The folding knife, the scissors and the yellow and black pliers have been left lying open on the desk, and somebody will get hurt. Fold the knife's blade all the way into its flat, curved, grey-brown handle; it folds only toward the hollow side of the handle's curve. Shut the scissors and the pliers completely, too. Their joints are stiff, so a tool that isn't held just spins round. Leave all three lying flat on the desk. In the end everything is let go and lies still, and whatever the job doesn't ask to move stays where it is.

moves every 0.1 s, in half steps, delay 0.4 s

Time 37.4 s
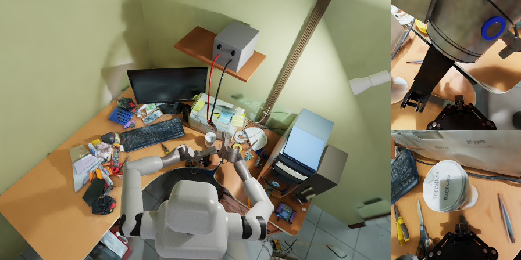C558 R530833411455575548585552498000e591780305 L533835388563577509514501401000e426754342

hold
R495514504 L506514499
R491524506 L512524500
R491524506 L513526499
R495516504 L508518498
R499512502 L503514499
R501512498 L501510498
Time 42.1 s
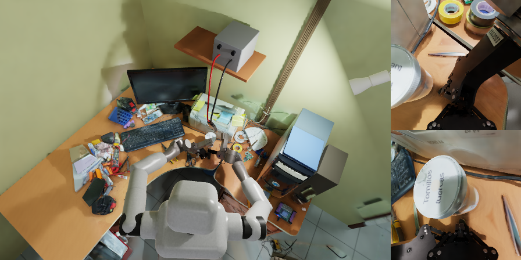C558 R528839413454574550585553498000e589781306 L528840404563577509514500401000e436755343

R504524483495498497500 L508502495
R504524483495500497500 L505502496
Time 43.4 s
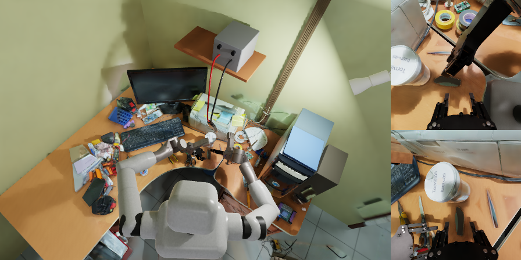C558 R538826406455576548585552497048e598778300 L521826396563577509515499401048e419749342

hold
hold
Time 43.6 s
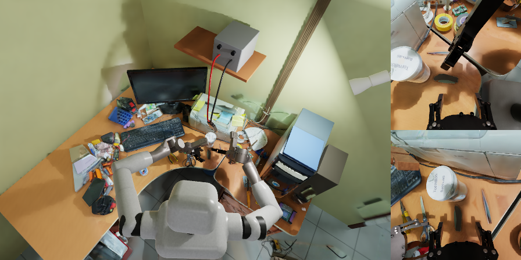C558 R541823405456576548585552497068e600777299 L519822395564577509514500401068e415747341

hold
hold
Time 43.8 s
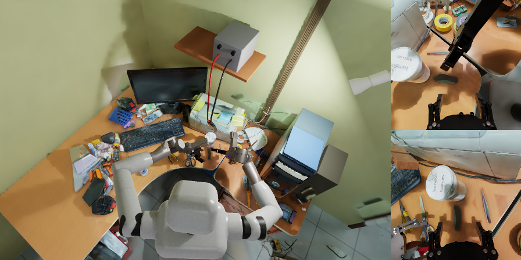C558 R541823405456576548586552497069e600777299 L520822395564577510514500401070e415748341

hold
hold
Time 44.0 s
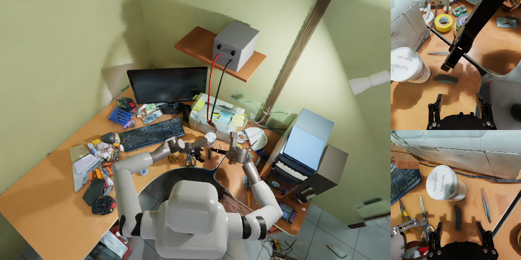C558 R541823405456576548586552497070e600777299 L520822395564577510515500401070e415748340

hold
hold
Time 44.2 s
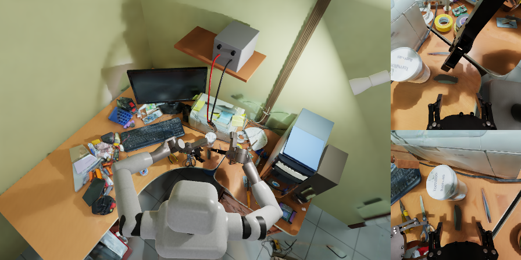C558 R541823405456576548586552497070e600777299 L520822395564577510515500401070e415748340

hold
hold
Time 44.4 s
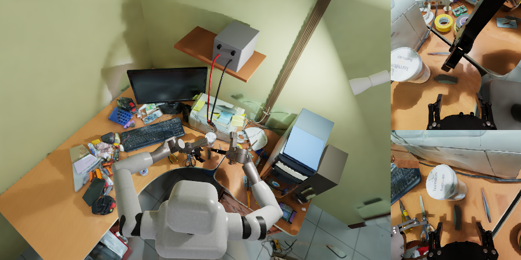C558 R541823404456576548586552497070e600777299 L520822395564576510515500401070e415748340

hold
hold
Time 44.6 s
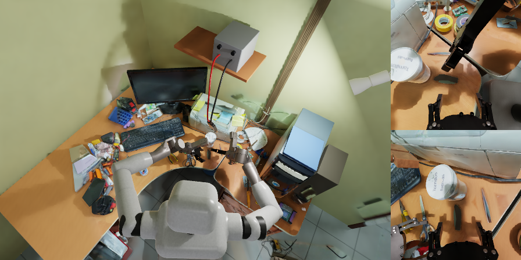C558 R541823404456576548586552497070e600777299 L520822395564576510515500401070e415748340

hold
hold
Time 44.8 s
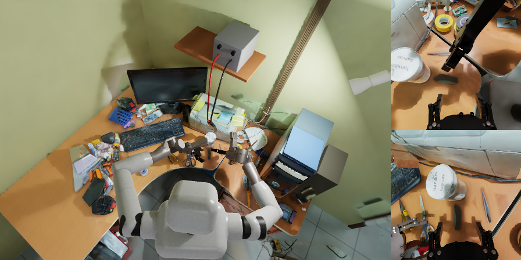C558 R541823404456576548586552497070e600777299 L520822395564576510515500401070e415748340

hold
hold
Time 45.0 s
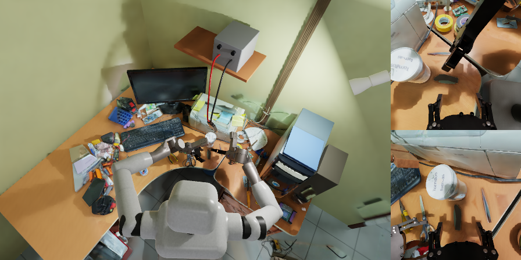C558 R541823404456576548586552497070e600777299 L520822395564576510515500401070e415748340

done
